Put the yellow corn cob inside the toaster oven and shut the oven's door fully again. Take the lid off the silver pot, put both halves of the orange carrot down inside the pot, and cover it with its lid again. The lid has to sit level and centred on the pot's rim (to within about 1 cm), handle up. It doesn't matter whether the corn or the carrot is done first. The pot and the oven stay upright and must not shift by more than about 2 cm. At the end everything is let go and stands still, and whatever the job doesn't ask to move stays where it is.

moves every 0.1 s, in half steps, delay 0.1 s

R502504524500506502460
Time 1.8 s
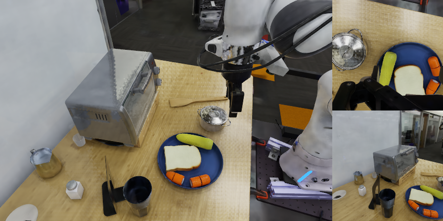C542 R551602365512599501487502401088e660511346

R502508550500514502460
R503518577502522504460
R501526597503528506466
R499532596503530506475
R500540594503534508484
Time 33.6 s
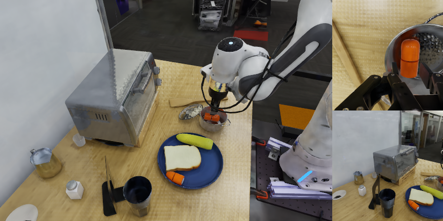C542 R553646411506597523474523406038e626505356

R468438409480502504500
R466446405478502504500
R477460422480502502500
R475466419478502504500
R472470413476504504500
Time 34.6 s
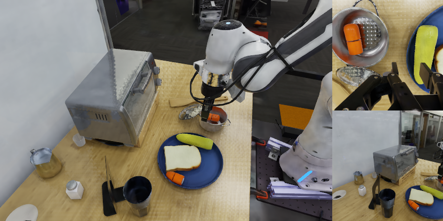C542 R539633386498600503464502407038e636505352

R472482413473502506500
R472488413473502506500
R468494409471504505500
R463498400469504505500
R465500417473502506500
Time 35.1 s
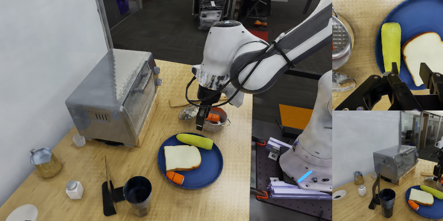C542 R532631371492599490460488409038e636505353

R461508416475502506500
R457514416475502508500
R454518408473504510500
R461518422477502508500
R461524424479502508500
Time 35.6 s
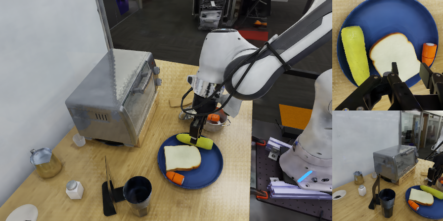C542 R525632356487597478456474414038e631505355

R462528428479502506500
R462530428481500506500
R465530437483500507500
R472524449488500505500
R477524460490498505500
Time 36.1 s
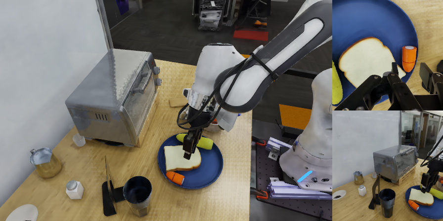C542 R520637345483594469454465418038e623505355

R481522468494498503500
R484520473494496503500
R486518475496496504500
R486516475496496504500
R488514475
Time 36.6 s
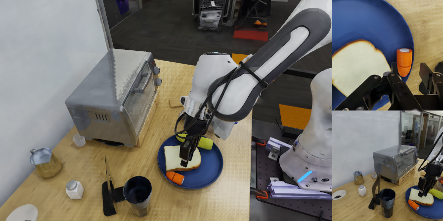C542 R517641341483593468454463419038e617506354

R488514475
R490512475
R492508479
R494504481
R493502483
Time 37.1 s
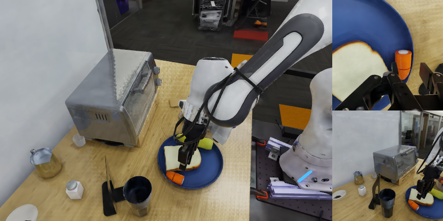C542 R516643340483593467454463419038e614506354

R495500484
R497500488
R499500494
hold
hold
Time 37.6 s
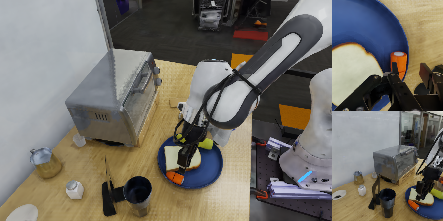C542 R516644337482592466456461419038e613506353

hold
hold
hold
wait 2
R498518496
R495536492498500500500
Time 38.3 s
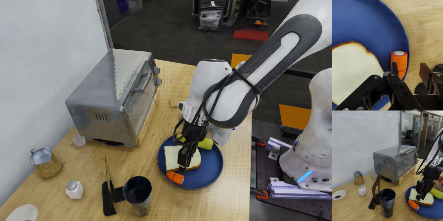C542 R516644338482592466456461419038e613506353

R493550489
R491554491498498500500
R491550493
R488540495
R490530495
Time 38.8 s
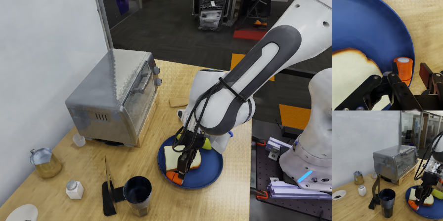C542 R516651336482591464456459420038e606508352

R490524495
R493520493
R495518493
R495520493
R495518492
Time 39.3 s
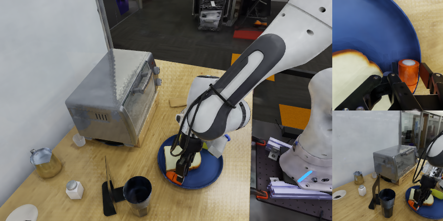C542 R515656336482591463456459420038e601510351

R497512494
R497506494
R496502496
R496500496
R498498496
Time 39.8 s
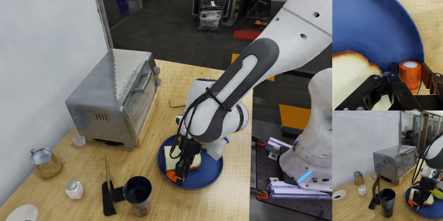C542 R514658335482591464456460420038e599511351

R498498496
hold
hold
hold
R502500504
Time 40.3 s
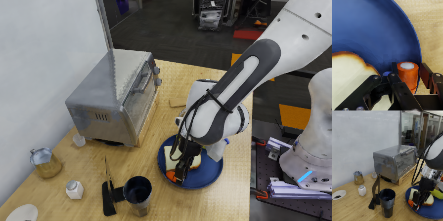C542 R514658334482592464457460419038e599511350

hold
hold
hold
hold
hold
R502500498500500500461
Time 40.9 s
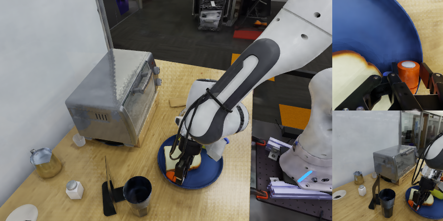C542 R514658335482592464457460419038e599511351

R502500500500500500461
R502500500500500500464
R502500500500500500468
R502500500500500500468
R502500500500500500468
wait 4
R504476502
R506454505
R518418526
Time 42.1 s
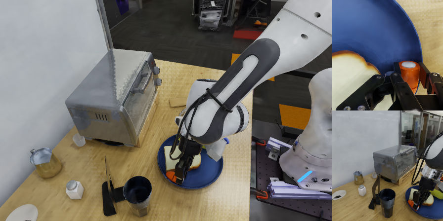C542 R514657335482592464457460419032e600510351

R532388547
R556376573
R574374595
R582398596500500496490
R583422588507498495490
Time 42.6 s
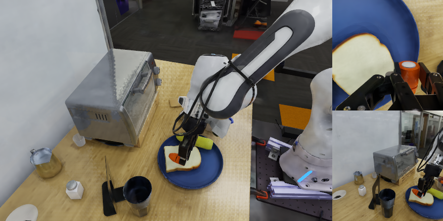C542 R517641346481592466458461418032e616506355

R577440577513496493490
R562460552511496493490
R557470555515494489490
R559476563519492488490
R562476576525492484490
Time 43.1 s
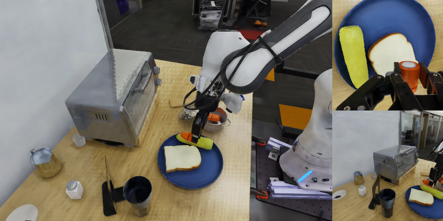C542 R528633360484595472460468414032e633505356

R551480561521494488490
R551484563523494488490
R554488567525492486490
R561492580529492485490
R549492561523496488490
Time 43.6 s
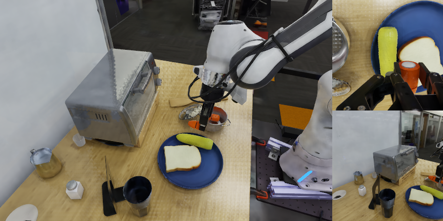C542 R535631373492599486464484408032e638505353

R549496563523496488490
R552500567527494486490
R557506579531492485490
R547504562525494488490
R545508562523496488490
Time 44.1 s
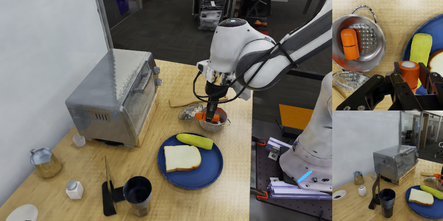C542 R543632386499600501469500405032e640506351

R541512560523496490490
R539514562523496492490
R533514557521496494490
R526514548518498496490
R515508535514498497490
